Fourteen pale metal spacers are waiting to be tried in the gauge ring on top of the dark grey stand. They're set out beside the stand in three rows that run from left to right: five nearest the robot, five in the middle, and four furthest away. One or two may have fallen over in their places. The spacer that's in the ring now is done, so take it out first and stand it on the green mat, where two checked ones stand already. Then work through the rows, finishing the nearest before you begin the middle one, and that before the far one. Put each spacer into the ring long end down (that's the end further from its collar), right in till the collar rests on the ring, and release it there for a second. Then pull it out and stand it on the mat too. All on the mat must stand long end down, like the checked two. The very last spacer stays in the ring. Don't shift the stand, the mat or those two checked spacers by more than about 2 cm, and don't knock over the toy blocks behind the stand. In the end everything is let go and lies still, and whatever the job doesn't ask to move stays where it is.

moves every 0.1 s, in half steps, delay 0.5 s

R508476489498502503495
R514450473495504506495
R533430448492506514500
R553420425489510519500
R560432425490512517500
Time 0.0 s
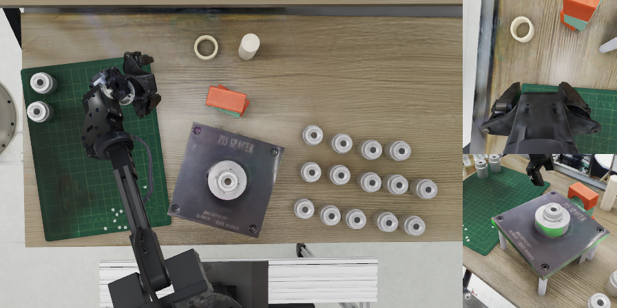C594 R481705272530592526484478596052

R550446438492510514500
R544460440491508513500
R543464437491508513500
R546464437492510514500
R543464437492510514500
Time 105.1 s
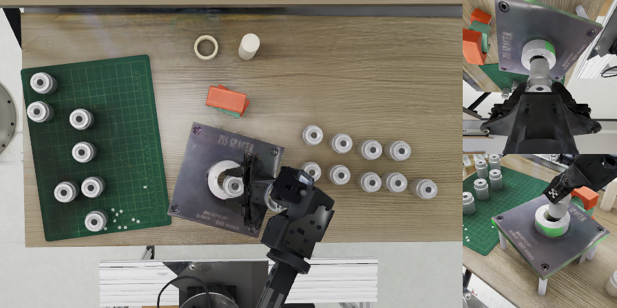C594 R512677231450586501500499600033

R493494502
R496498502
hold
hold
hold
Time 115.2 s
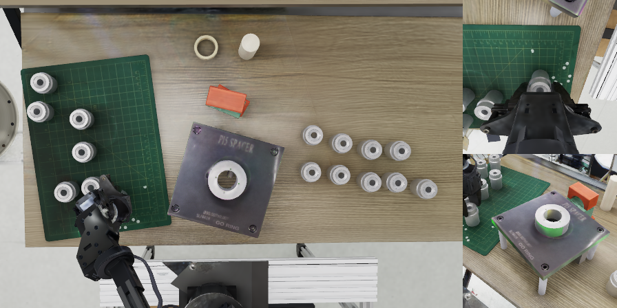C594 R465706222500600501487499599030

R500500500499502502510
R500500503500500500508
hold
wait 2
R495474506503500502500
R489446515509498504500
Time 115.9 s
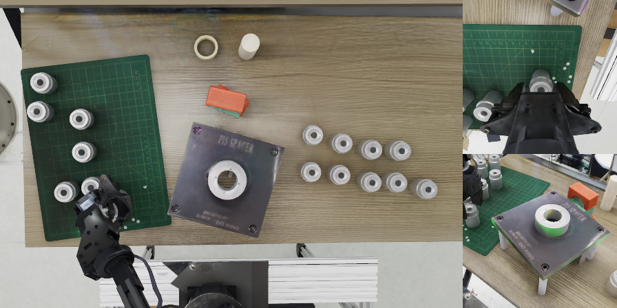C594 R465706222500600501487499599039

R507438510506498502500
R520434510505502504500
R546452509503504502506
R564466514503504502506
R577474514502508501500
R579476513500508500500
R582478510498508499500
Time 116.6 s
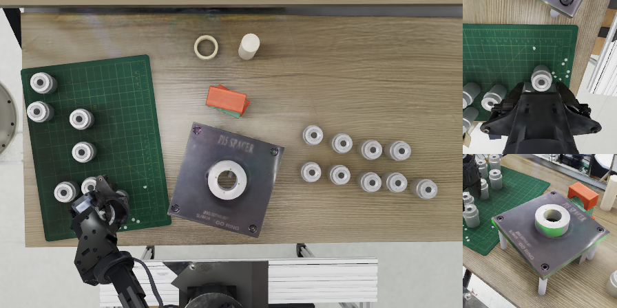C594 R466700222500600501487499599039

R580480509500510500500
R580480506500510500500
R580480506500508500500
R580482506500508500500
R579484508500510500500
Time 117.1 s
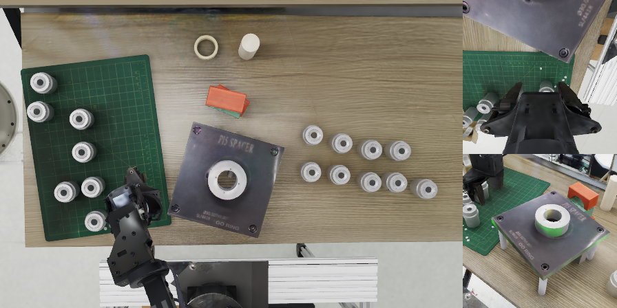C594 R479692227499600504487496599045

R579488508500510500500
R580492506500510500500
R581496507497510500500
R580496509499510502500
R580500506497510500500
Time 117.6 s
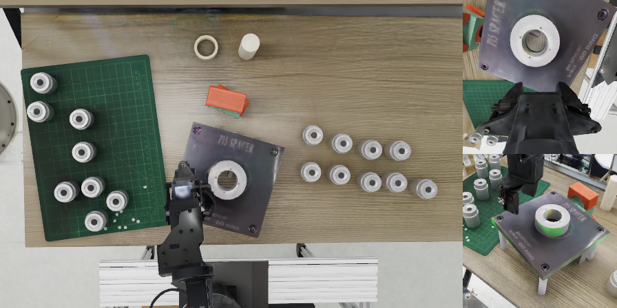C594 R498689229500600503489497599045

R580502506497510500500
R580510506497508500500
R578520505497508500500
R575526505497508500500
R576526508500508500500
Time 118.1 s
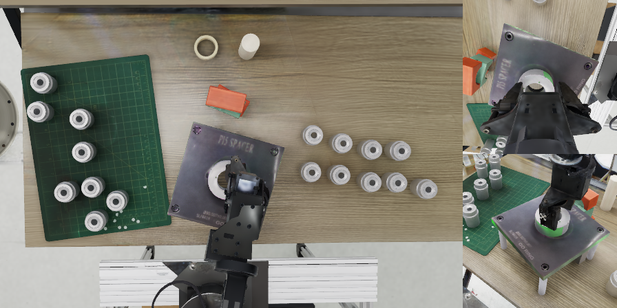C594 R516688230500600503493498600045

R570528506500506500500
R559526504500506500500
R548522503
R533522502
R523522502
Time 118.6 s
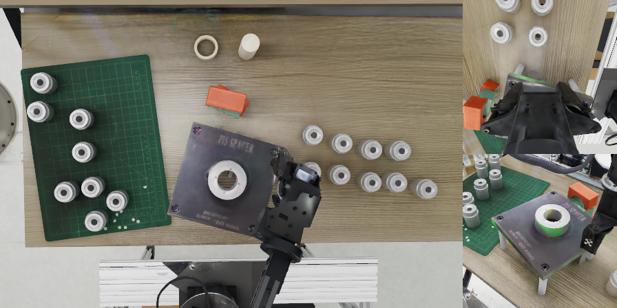C594 R533692232500600500497500600045

R516522502
R514516501500502500500
R513514499
R510508500
R507510500
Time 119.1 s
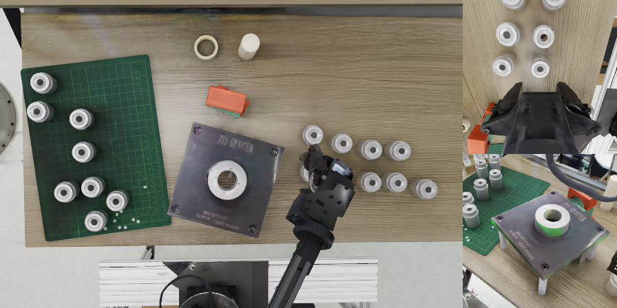C594 R544698233500600500499500600045

R506512502
R503514502
R501510498
R501504498
hold
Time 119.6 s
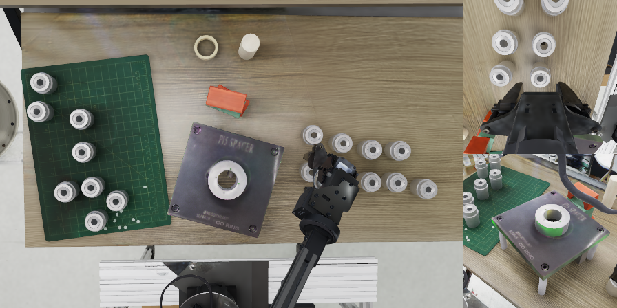C594 R546701234500600499500501600045

hold
R501518491
R500536483499500502500
R499532484
R498522489
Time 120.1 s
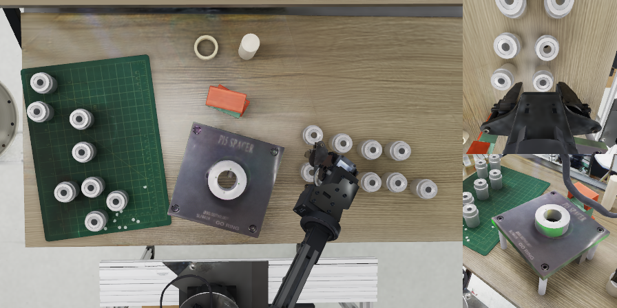C594 R547703234501600500500500600045

R500508497499500502460
R500504497499500502460
R501502496499500502470
R500502497499500502472
R500500497500500500472
R500502497499500502472
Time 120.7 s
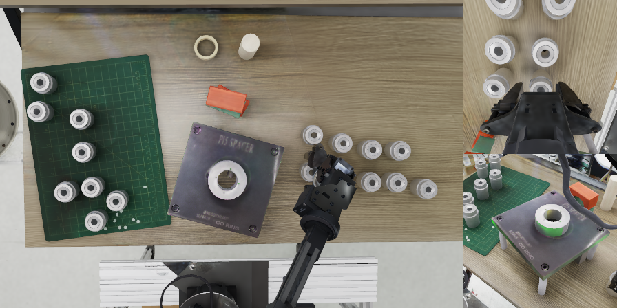C594 R547708233501600501500499600038

R504480508502500497490
R510460517508498493490
R502438514508498493490
R491422506
R468396506506500495490
R442384505505500496490
R436402506506498495490
R444424509509496494490
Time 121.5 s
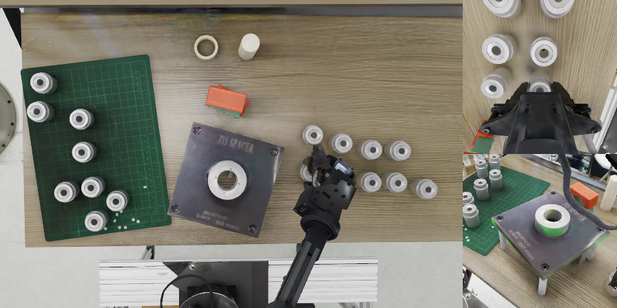C594 R547707233500600500500500600030

R440444504505496496490
R434450502505498496490
R428452500505496496490
R428456497504496498490
R452470497504496498490
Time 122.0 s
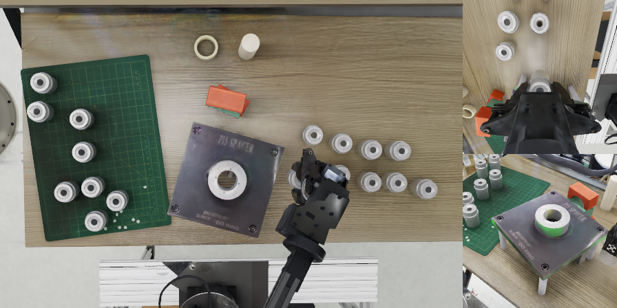C594 R537688232499600500502500600030

R460474498504494498490
R458474497
R456474495
R468478496
R474488498
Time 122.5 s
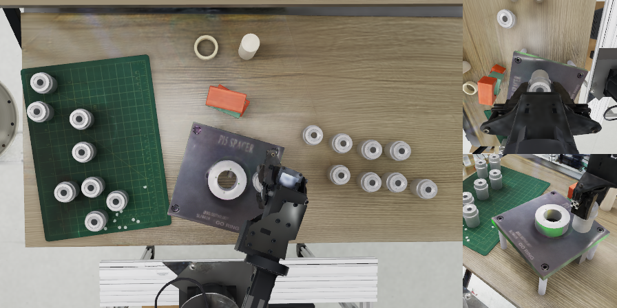C594 R523679232499600501502499600029

R477494498
R478496496
R480496497
R488494499
R493498500
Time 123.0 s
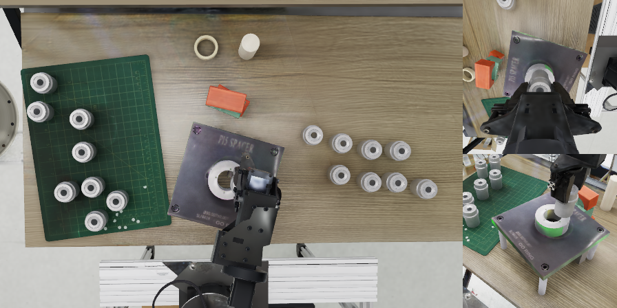C594 R515676232498600501500499600029

R496502499
R496504502
R497500500
R497496500
R499492502
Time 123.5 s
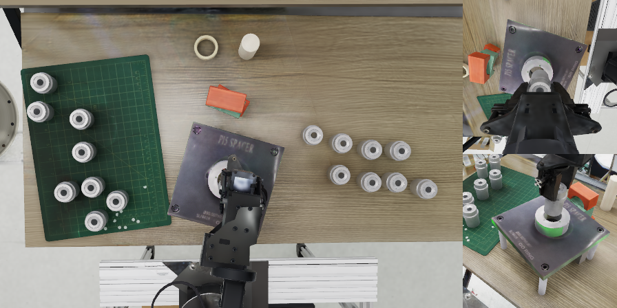C594 R511677231498600499500501600029

R498490503
R498490503
R499492502
R499492502
R499494502
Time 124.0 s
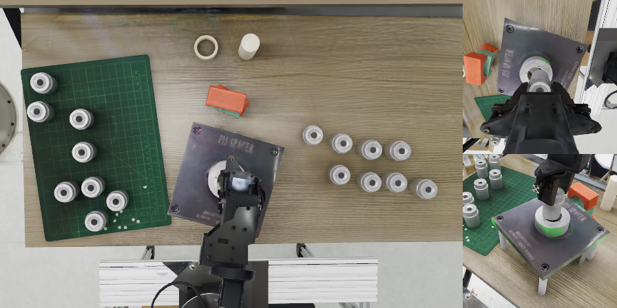C594 R511679230498600499500501600029

hold
hold
hold
R500504500498500499490
R500512500496500499490
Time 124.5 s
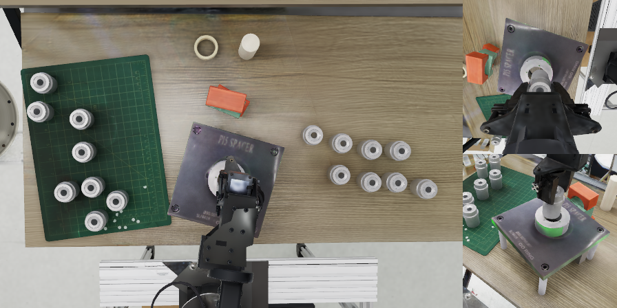C594 R511678230499600500500500600029

R498516499494500501490
R498516499493500502490
R500520497493500502490
R500522497
R500522497
R500522497
R500522497
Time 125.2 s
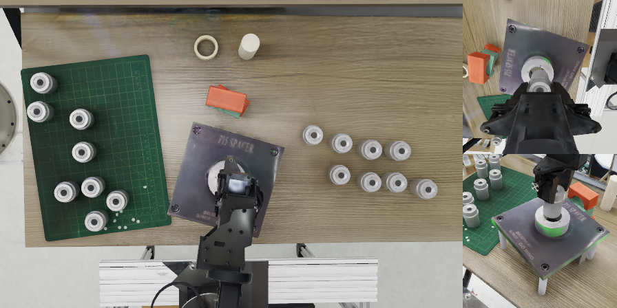C594 R511678231500600501500499600029

R500518497
R500520497
R500522497
R500518497
R500518497
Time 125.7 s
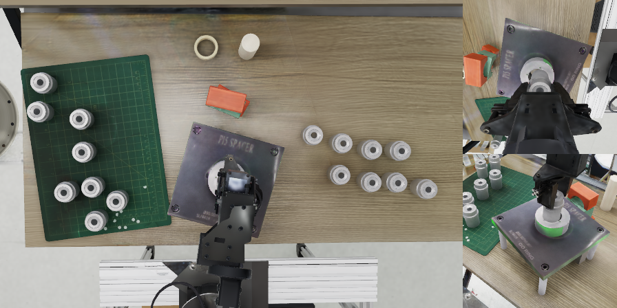C594 R511681231500600501500499600029

R500522497496500499490
R500518497
R498518496
R499522494494500501490
R501520496
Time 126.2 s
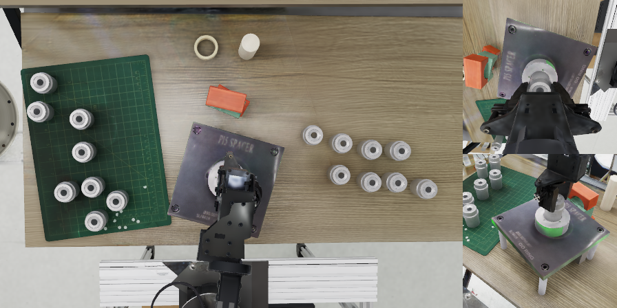C594 R511683232500600502500498600029

R500518497
R500520497
R501518496
R501512496
R499510494
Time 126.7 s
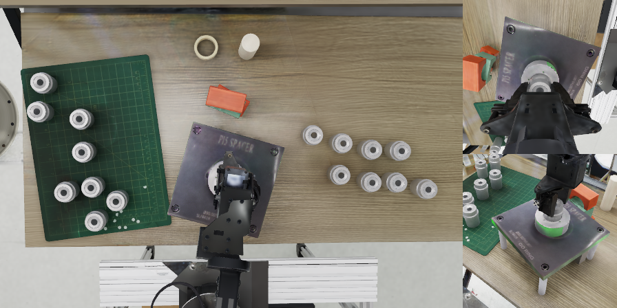C594 R511686232501600502500498600029

R500510497
R501508496
R500506497
R500504497
R500504497
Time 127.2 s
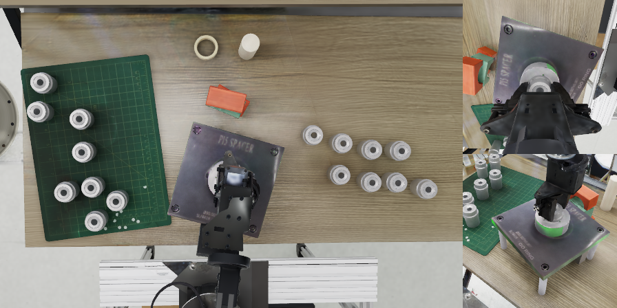C594 R511688232501600501500499600029

hold
hold
R500500500498500499516
R500498500498500499516
R502498501498500499514
R500496503
R500496503
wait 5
